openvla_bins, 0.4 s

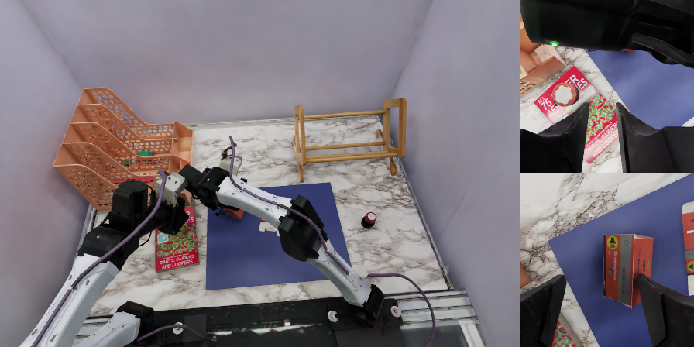R -114 75 977, 16 -10 98, 95 28 -13, 82. L -216 108 814, 43 -24 87, 85 42 -31, 31. Camera 934, -2 -56 -83

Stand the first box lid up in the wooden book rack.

130 137 126 126 134 123 236 128 128 128 128 128 128 88
